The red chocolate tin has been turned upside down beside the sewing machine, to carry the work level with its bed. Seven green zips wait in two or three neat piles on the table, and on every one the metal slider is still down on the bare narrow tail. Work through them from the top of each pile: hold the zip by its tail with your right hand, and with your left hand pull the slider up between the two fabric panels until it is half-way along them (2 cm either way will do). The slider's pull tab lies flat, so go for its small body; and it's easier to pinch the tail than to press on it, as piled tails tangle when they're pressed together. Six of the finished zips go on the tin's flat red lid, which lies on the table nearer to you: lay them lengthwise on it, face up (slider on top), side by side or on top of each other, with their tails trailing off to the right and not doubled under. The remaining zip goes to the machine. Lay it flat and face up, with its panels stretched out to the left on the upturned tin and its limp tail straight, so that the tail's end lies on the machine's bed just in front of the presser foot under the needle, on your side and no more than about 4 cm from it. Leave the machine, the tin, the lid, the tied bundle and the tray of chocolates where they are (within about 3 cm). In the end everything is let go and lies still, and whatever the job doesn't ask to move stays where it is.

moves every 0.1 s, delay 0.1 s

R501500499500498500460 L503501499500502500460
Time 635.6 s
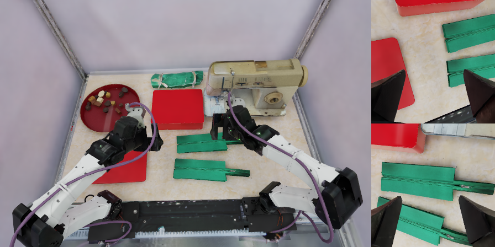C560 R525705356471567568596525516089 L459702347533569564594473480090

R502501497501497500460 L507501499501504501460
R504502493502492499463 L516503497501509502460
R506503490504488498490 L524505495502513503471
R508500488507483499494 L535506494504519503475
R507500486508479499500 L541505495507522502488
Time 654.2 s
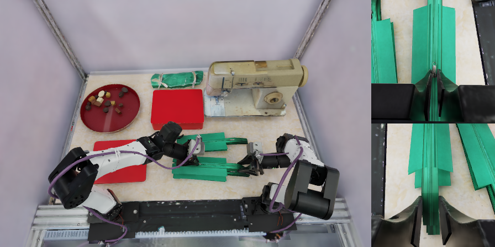C560 R542720320407537505507503600025 L506717325583555492491498400008

R505498505502500497490 L501488504501501497493
R505498505502500497517 L493488507501500497493
R504498504502500497517 L485488508
R503499503501500498517 L473489510501498498493
R502501501 L467488510501499496493
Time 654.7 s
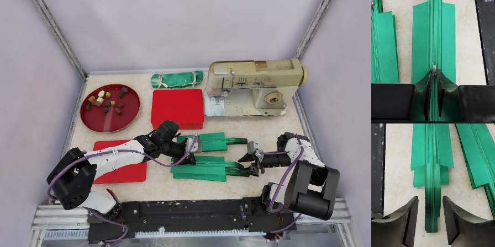C560 R543719321408539506507502600040 L502718327582557493494497400008

R502502500 L473489504501501495493
R501502500 L472491502501502495493
L470493501500503495493
L466493503500502495493
R500502500 L463492504501502495493
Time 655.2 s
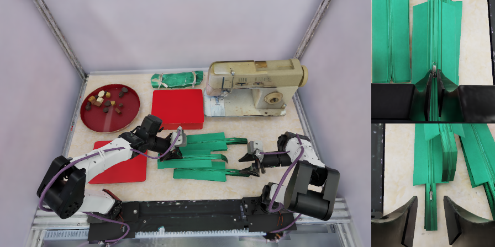C560 R543719321408540505507503600041 L488716333582557499501497400008

R500504500 L463493502501503495493
R500505501 L464493500500504495493
R501510501501500499500 L464493501500504495493
R502514501502501498500 L466490503501504494493
R503517500502501497500 L468487506502504494493
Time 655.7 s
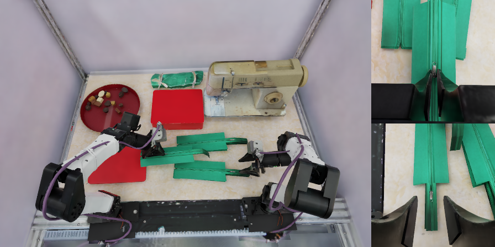C560 R544720322409540505507502600041 L468717338581558503508494401008

R502521498 L468487508502503494493
R502524497499501497500 L468489507502503494493
R502525497499502497500 L468489507502503493493
R502522498499502498500 L468490508502503493493
R502518498 L467491509502502493493
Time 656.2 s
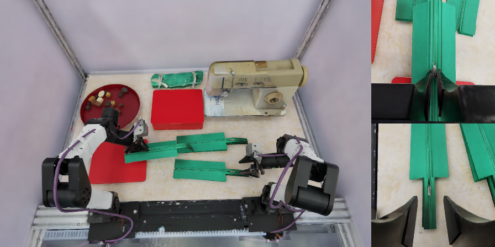C560 R545726322410543506508502600041 L453716342581559506511494401008

R502515498500501499500 L468491509502502493493
R501512497 L469497508502501493493
R499509496 L469502509502501494493
R499507496 L471507509502500494493
R498507495 L473514510502500495493
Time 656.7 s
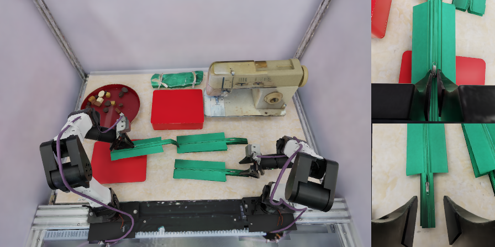C560 R546729322410544507509502600041 L437718347582557507514492401008

R498506494 L475518510503500497493
R498506494 L478520509503500498493
R498504495 L485513507503501499493
R499502498 L487511508503501499493
L489510509
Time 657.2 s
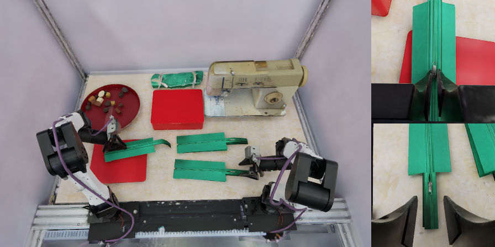C560 R545730321410544507509502600041 L428726349583555508515492402008

L489511508
L490510507501499499493
L492508506
L492506507
L492506508
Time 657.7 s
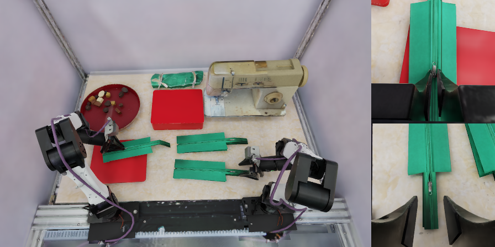C560 R545730321411544507509502600041 L425730350584554508516491402008

L492507509
L494507508
L496507508
L497506508
L497504507
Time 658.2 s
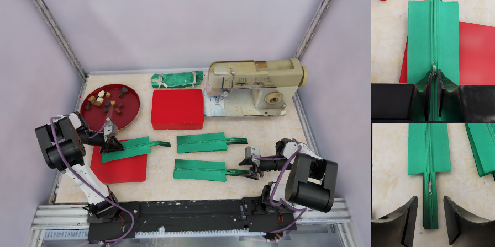C560 R545730321411544507509502600041 L423732350584554509516491402008

L498503507
L498502506
L498502506
L498502506
L498501506
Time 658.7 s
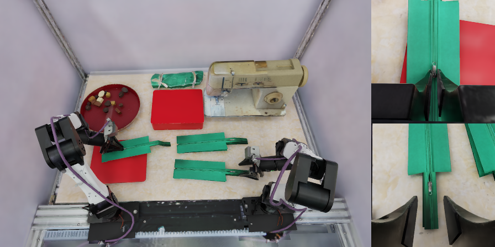C560 R545730321411544507509502600041 L423732350583554509516491402008

L498501505
L499501504
L499500503
L500500503
L500500502
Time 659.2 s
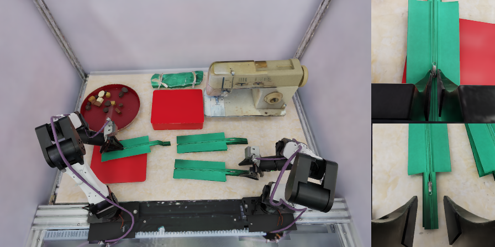C560 R545730321411544507509502600041 L423733351583555509516492402008

L500499502
hold
hold
hold
hold
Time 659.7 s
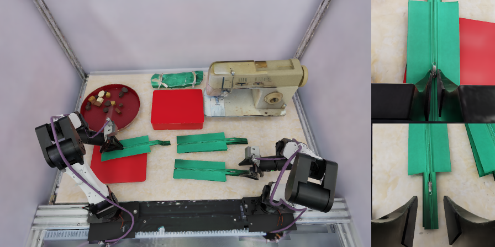C560 R545730321411544507509502600041 L423733352583555510516493402008

hold
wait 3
L501499499500500500515
L501499499500500500515
L501499499500500500513
hold
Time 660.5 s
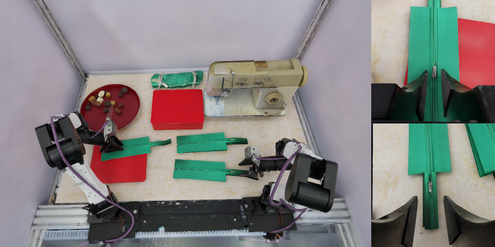C560 R545730321410544507509502600041 L423733352583554510517493402022

hold
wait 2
L500491499
L500482499
L502476498
L503471498
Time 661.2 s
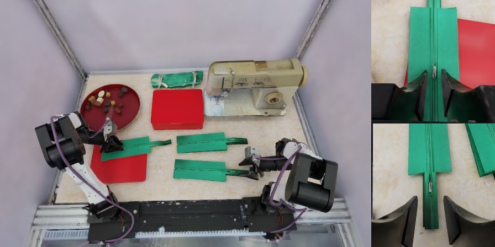C560 R545730321410544507509502600041 L423731352584554510517493402022

L516475495500501500500
L528482492499502499500
L540489488498502499500
L549495486497503499500
L549498488
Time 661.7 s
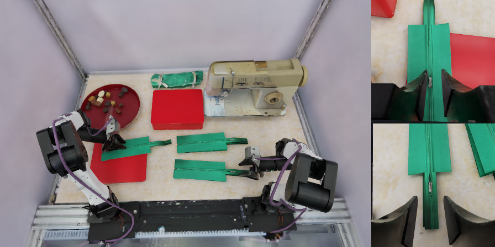C560 R545730321410544507509502600041 L432726349584554507512495401022

L533498495
L532499497499498499500
L534499498499498499500
L543501494499499499500
L538498495
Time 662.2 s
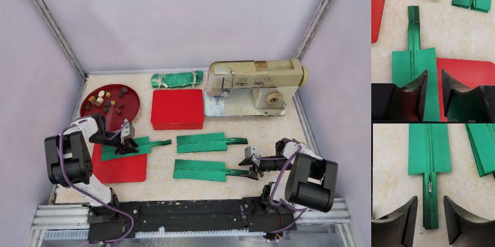C560 R545730321410544507509502600041 L446726344584555504508495400022

L536497499501498499500
L537498500500498499500
L544500497500499499500
L537499498
L535498501501497499500
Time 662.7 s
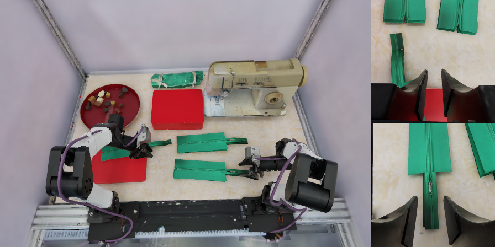C560 R545730321410544507509502600041 L461726339584554499502494400022

L536499503501497500500
L543500500
L535500501502498501500
L533500504503496501500
L535499506503495501500
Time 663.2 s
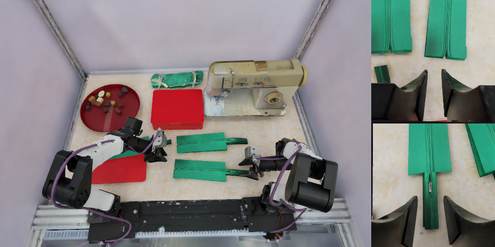C560 R545730321410544507509502600041 L474726335585553495499493400022

L542499504504496501500
L536499504503496501500
L535500506503495501500
L537502506503494501500
L544503504503496501500
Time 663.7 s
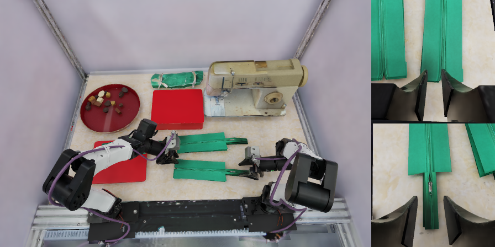C560 R545730321410544507509502600041 L487725332584553494496494400022

L538501505503496500500
L539497510504495499500
L543492513506494498500
L553489511507496497500
L545489511507496497500
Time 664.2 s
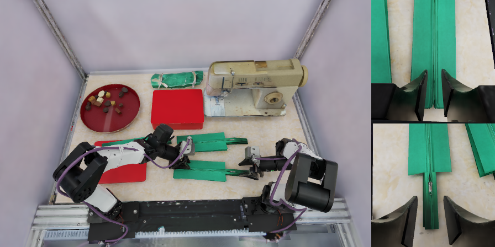C560 R545730321410544507509502600041 L500729326582556489492492401022

L544490512506495497500
L546490512506494496500
L554491509506496496500
L546491508506496496500
L543492509506495496500
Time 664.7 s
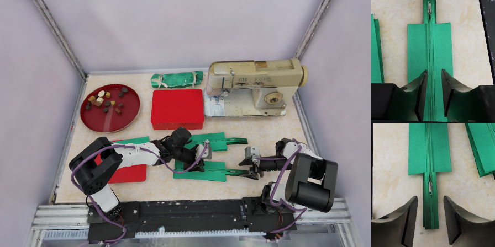C560 R545730321410544507509502600041 L516730323581557487488494401022

L540492510506495495500
L541493510506495495500
L538494509505495495500
L533492509505495495500
L530490510505495495500
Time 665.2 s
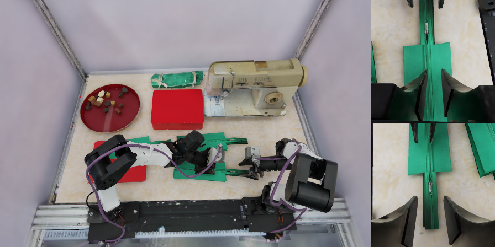C560 R545730321410544507509502600041 L525732321581558487487495401022

L527489510505495494500
L525490510505495494500
L524491509504495495500
L524491509504495495500
L525490509505496494500
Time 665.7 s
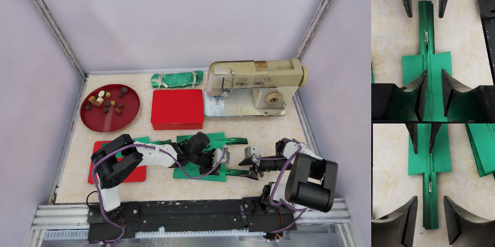C560 R545730321410544507509502600041 L529733321581558487487495401022

L522490509505496495500
L519490509505495495500
L517488510504495495500
L516488510504495495500
L515488510504495494500
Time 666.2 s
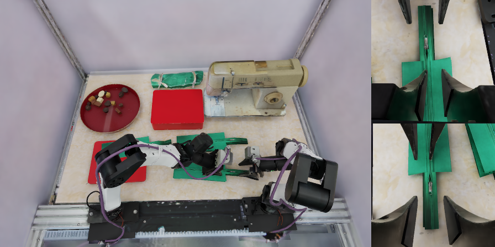C560 R545730321410544507509502600041 L531733321581558487487496401022

L515489510504495495500
L513490508504496495500
L510492507503497496500
L506495505502498497500
L503498503
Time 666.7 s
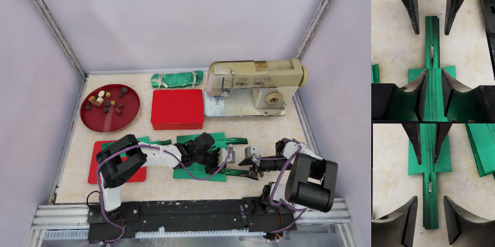C560 R545730321410544507509502600041 L535731323584554492490500400022

hold
hold
hold
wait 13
R499502501500499501500 L508501499
R498503500500499502500 L515503498
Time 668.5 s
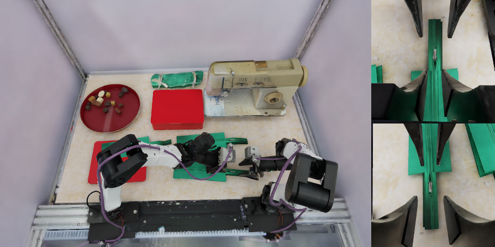C560 R545730321410544507509502600041 L536731324584554493491500400022

R497504501 L515503498499500499500
R497505502502498503500 L513507497
R497507502503498503500 L510507499
R497508501502498503500 L513504502500497499500
R498507501503498502500 L514501503501497498500
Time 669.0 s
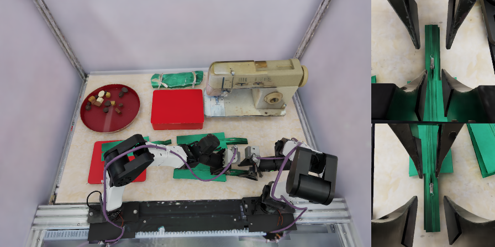C560 R544732320409541506509506599041 L541733322583554490489498401022

R498506503504498501500 L512499504502497498500
R499507503504498501500 L509501505502497498500
R499509502503498501500 L506502505501497498500
R499509501503498501500 L504502505501497498500
R499507501503498501500 L503501504501497498500
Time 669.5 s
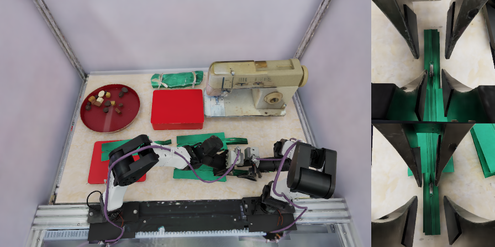C560 R544734321409540506508505600041 L543735322584554490489499401022

R499506501503498500500 L503500504501497498500
R499504501503498500500 L502500504501497498500
R499503501503498501500 L501501504501497499500
R499502500503498501500 L501502503
R499502500502498501500 L500502503
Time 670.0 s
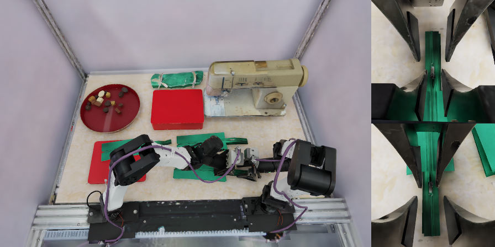C560 R544735321409540506508504600041 L544735322584553491490499401022

R499502500 L500502503
L500501502
L499502501
L498503500
L498504499
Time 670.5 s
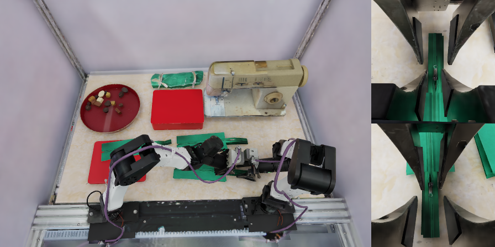C560 R544736321408540505507503600041 L545734323585552494492500400022

L497504498
L497504498
L497503498
hold
hold
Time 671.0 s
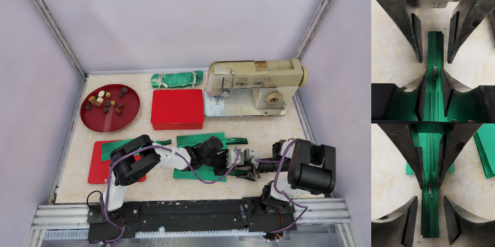C560 R544736321408540505507503600041 L544735323585553494493500400022

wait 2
L499500499500501500495
L499501499500501500495
L499503499
L499504500
L500504500
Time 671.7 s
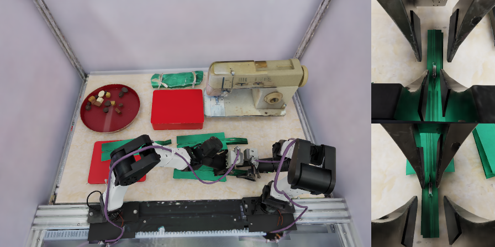C560 R544736321408540505507503600041 L544736323585553493493500400017

L500504500
L500504500
L500504500
L500504500
L499503500
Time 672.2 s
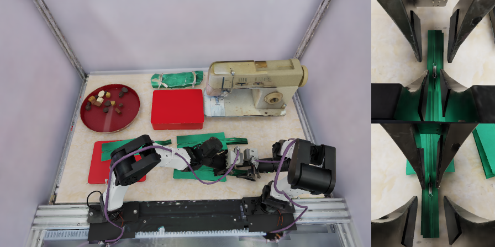C560 R544736321408540505507503600041 L544736323585552494493500400017

L499503499
L499504499
L499504499
L499503499
L498503499
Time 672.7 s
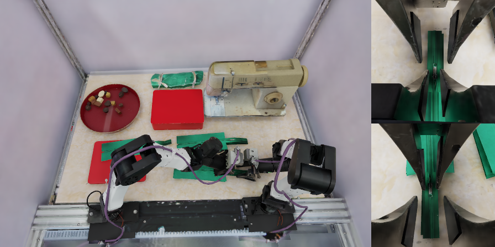C560 R544736321408540505507503600041 L544736323585552493492500400017

L498503499
L498503499
L498503499
L498503500
L498503500
L498503500
L498503499
L498503499
L498503499
L498503499
L498503499
L498503499
L498503499
L498502499
L498503499
L498502499
L498502499499499501483
L498503499499499501483
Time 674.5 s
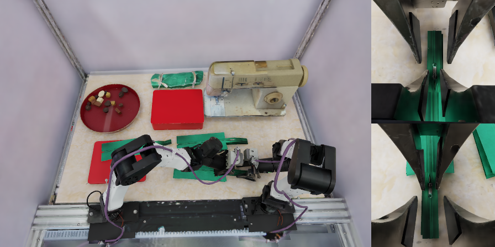C560 R544736321408540505507503600041 L544736322585551493491500400013

L498502500500499501490
L498502501500499501493
L498502501500499501493
L498502501500499501493
L499493500
L499484501
L499485501
L499484502
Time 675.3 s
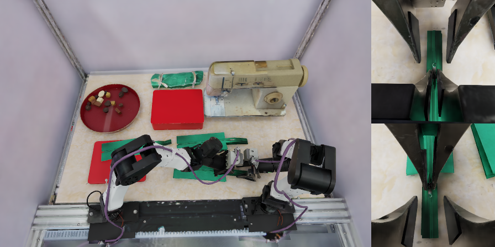C560 R544736321408540505507503600041 L544736322585552492491500400008

L501485503
L503485503
L503484503
L503484504
L504485504
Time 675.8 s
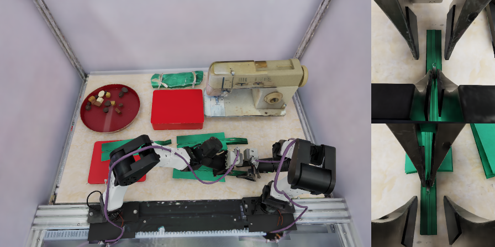C560 R544736321408540505507503600041 L542736322583555492491498400008

L506485504502499497493
L507485504502500496493
L507486505503500496493
L508486505503500495493
L508486504503500495493
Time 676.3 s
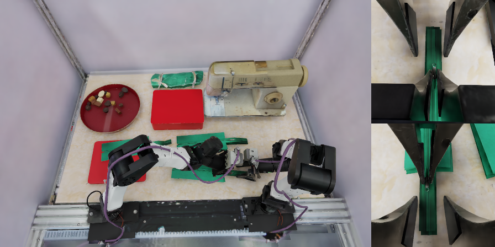C560 R544736321408540505507503600041 L541736321582556492492497400008

L508487504503500495493
L508487504502500495493
L507488503502500495493
L506489503502500495493
L505492502502500496493
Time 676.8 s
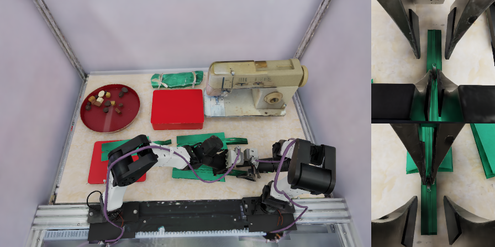C560 R544736321408540505507503600041 L542734322583555493492498400008

L503496501
hold
hold
L499503499
L498504498
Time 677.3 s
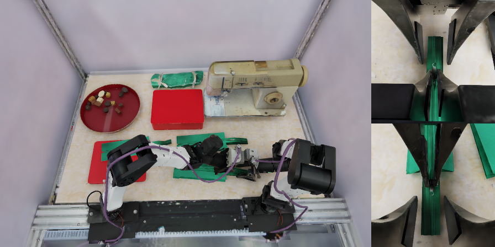C560 R544736321408540505507503600041 L544732323585552494492501400008

L498504498
L498504498
L498504498
R500500500500500500460 L498504498
R500500500500500500460 L498504498
R500500500500500500471 L498504498
R500500499499500500475 L498504500
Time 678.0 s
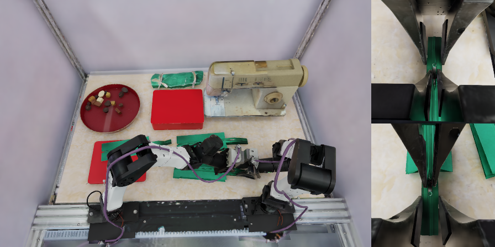C560 R544736321408540505507502600025 L544731323585552493492500400008

R500500499499500500475 L498503500
R500500499499500500475 L498503500
L498503500
L498503500
L498503500
L498503500
L498503500
L498503500
L499503500
L499503499
L499503499
L498503500
L499502500
L499503500
L499502499
L499502499
L499502500
L499502500
L499502500
L499502499
L499502499
L499502500
L499502500
L499502500
L499502500
L499502500
L499502500
L493502500
L487502500
R500499500 L473501501
R500498501 L460500501
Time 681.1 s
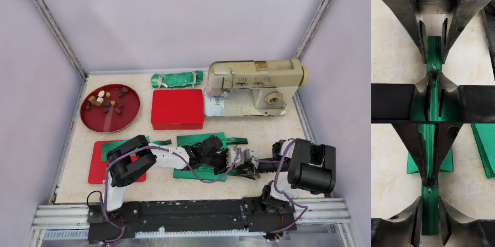C560 R543735320408539504507504600025 L542731322585552493492500400008

R501499503 L461501503
R502496505503500499490 L457497505
R504494506504500497490 L455495506
R507493506505499495490 L446494506499501503493
R511500507506498491490 L449499507499500505493
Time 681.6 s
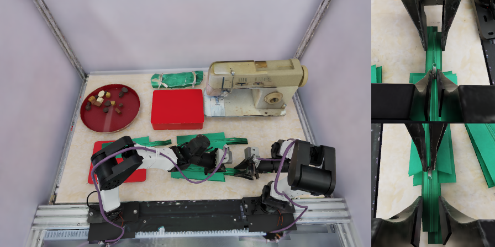C560 R540729319405530506508508599025 L532726321588547492490502400008

R513495508506497489490 L442495508498499506493
R510484506505497492490 L447484506498499504493
R508477506505498494490 L453478505498499502493
R507476505505498495490 L462476504498499502493
R505486503504498495490 L478486501497500502493
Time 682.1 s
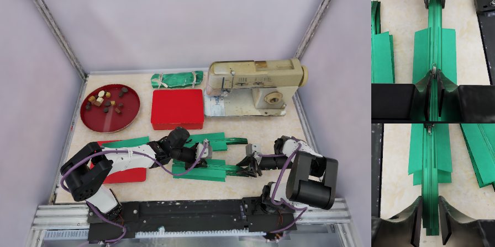C560 R542724320407536505508506600025 L514720325586551494491502400008

R505494502503498496490 L489494500497500501493
R505499503504499496490 L495499501
R505500506504499497490 L498499503
R505500507505499497517 L498497504
R505500507505499497517 L497496505
